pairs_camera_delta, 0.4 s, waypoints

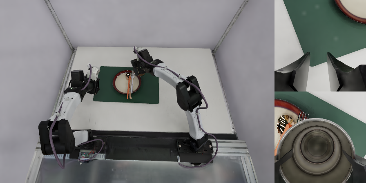R 23 -146 1041, -28 -22 94, 91 -37 19, 71. L -254 -27 966, 29 -28 92, 92 33 -19, 27. Camera 950, -1 -49 -87

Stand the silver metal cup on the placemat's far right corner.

R: position x=+80 y=-39 z=+20 rotation rx=+3.1 ry=+0.0 rz=+3.6 grip=-10 | L: grip=-1
